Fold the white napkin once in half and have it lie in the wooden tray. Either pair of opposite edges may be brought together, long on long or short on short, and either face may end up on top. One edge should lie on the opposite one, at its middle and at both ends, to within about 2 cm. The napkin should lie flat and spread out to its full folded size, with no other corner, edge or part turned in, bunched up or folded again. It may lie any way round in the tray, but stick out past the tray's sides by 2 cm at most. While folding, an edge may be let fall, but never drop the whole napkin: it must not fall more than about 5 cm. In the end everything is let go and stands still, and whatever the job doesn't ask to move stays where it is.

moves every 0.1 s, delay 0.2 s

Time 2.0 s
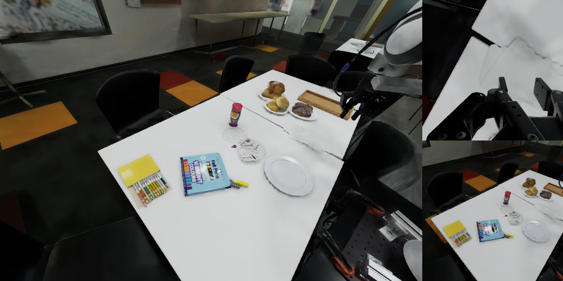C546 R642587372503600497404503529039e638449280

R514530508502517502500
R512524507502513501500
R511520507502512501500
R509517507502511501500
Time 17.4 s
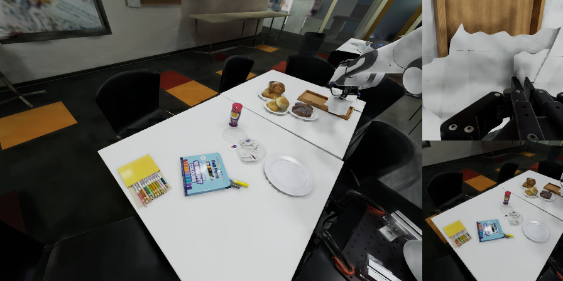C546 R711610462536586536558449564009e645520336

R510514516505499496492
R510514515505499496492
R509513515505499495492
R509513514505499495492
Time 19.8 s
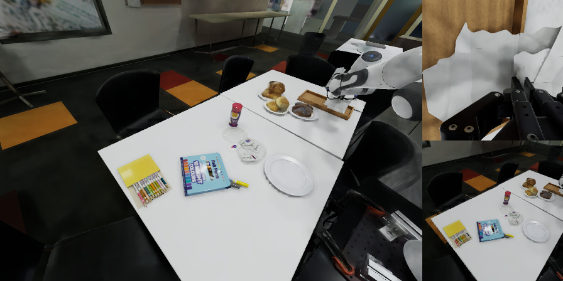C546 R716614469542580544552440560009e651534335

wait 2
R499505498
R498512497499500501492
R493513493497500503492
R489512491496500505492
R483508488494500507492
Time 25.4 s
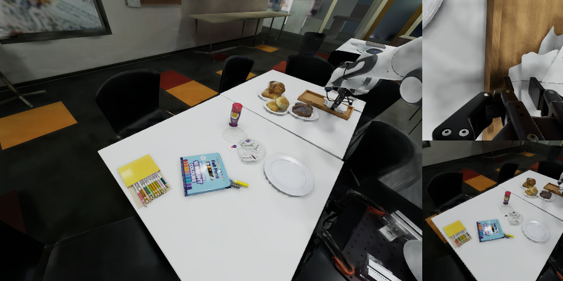C546 R703625455520596521564471571027e650526336

R500471498
R497453497500500500540
R494438497500500501540
R488428498498500502540
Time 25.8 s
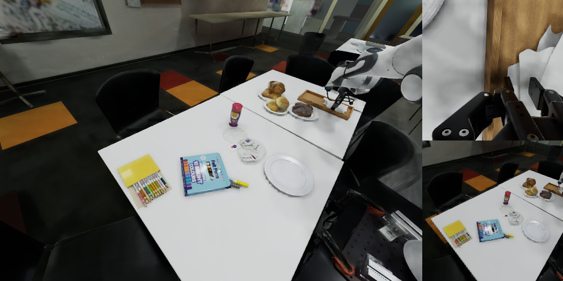C546 R703621455520596521564471571030e648522336

R482425496496501504540
R478429496494501505540
R477435497493500506531
R486455497494500504521
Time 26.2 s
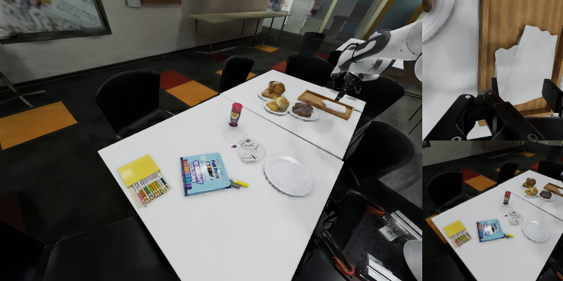C546 R699605455518596520564473572062e646512335

R496473499496501501512
R503487501
R506495502
R506496503
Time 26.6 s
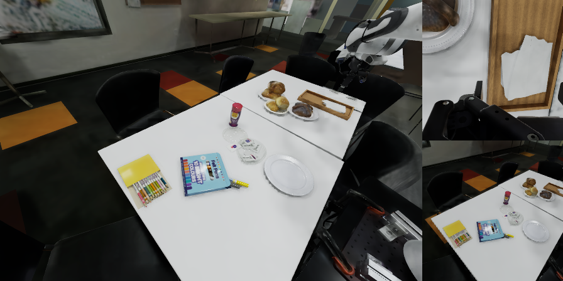C546 R692592454512598516565480573088e645505333

R506496504
R506495505
R504495506
R503496507
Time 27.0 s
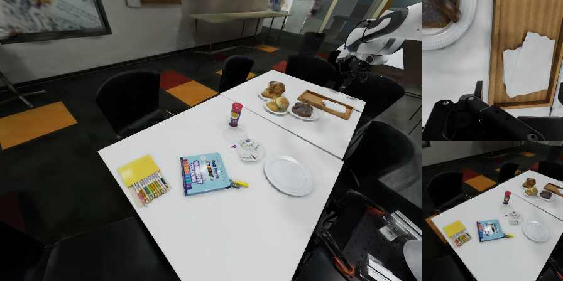C546 R693592453514598514565481573088e645505333

R501498505
R499499504
R498500502
R498500501
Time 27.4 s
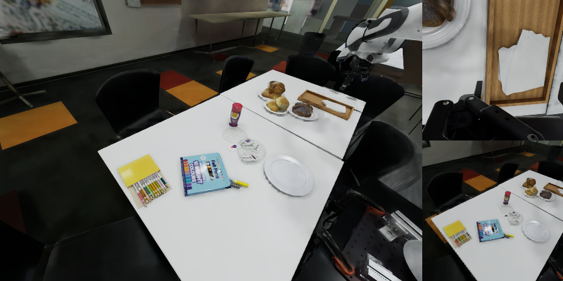C546 R694591455515598515566479572088e646506334

hold
hold
hold
hold
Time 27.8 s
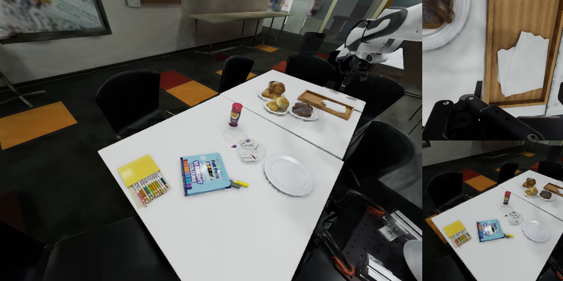C546 R694591455515598515566479573088e646507334

hold
hold
hold
hold
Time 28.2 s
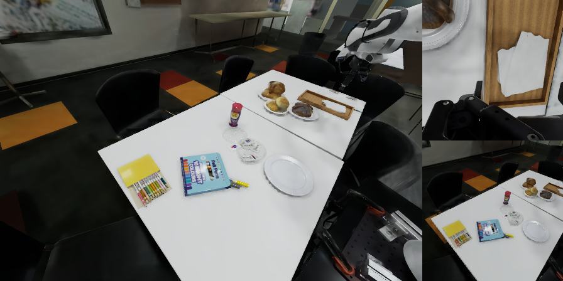C546 R694591455514598515566479573088e646507334

hold
hold
hold
hold
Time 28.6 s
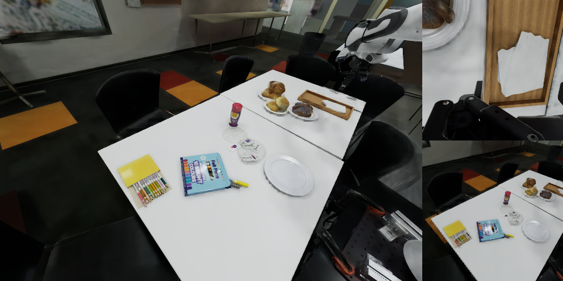C546 R694591455514598515566479573088e646507334

hold
hold
hold
hold
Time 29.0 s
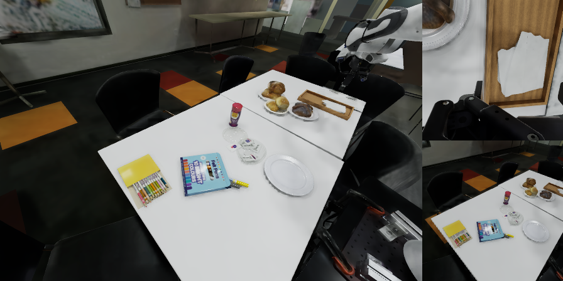C546 R694591455514598515566479573088e646507334

done
